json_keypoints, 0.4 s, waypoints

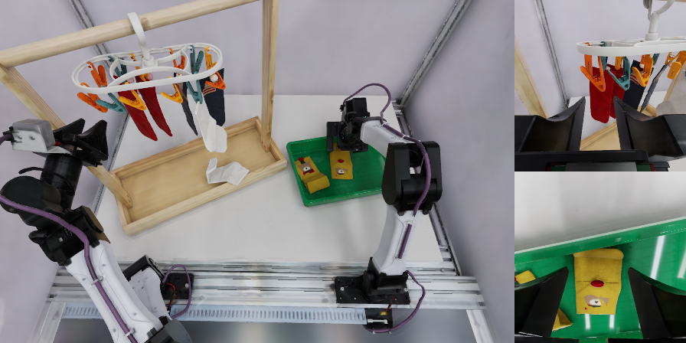R 476 -280 38, 49 -2 -87, 0 -100 2, 86. L 248 364 432, 96 -8 27, -8 -100 0, 38. Camera -121 8 864, 51 2 -86, 2 -100 -1
{"right": {"points": [416.6, -277.7, 142.1, 475.7, -227.0, 36.4, 475.8, -332.9, 38.9]}, "left": {"points": [132.9, 373.4, 400.0, 245.8, 335.1, 432.3, 250.4, 393.0, 432.4]}}

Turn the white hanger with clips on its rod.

{"right": {"points": [416.9, -277.5, 144.3, 476.8, -226.4, 39.2, 476.9, -333.0, 41.5]}, "left": {"points": [134.3, 373.9, 397.6, 247.1, 335.2, 429.6, 252.1, 393.4, 429.2]}}
